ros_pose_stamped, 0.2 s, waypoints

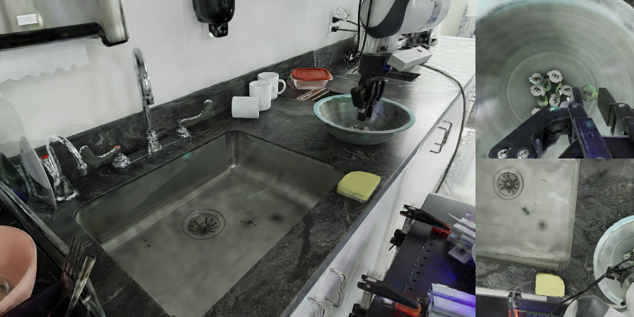R 361 -239 229, -1 2 -100, 30 96 2, 21. Camera 193 590 572, 50 -69 -52, -82 -57 -3
pose: {position: {x: 0.3613, y: -0.2386, z: 0.2291}, orientation: {x: -0.149, y: -0.989, z: -0.009, w: 0.008}}
gripper: {position: 0.0210}

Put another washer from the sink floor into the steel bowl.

pose: {position: {x: 0.3623, y: -0.2509, z: 0.2090}, orientation: {x: -0.111, y: -0.994, z: 0.001, w: 0.000}}
gripper: {position: 0.0003}
